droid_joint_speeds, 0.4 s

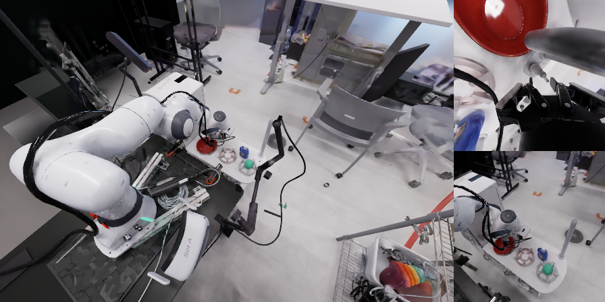R joints 17 98 -6 -51 54 167 9, 722 142 58, 35 20 -91, 59 71 38, 48. Camera 73 -372 1035, 45 33 -83, 60 -80 1

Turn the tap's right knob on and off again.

[-0.08, -0.06, 0.08, -0.13, 0.13, 0.07, 0.03, 0.45]
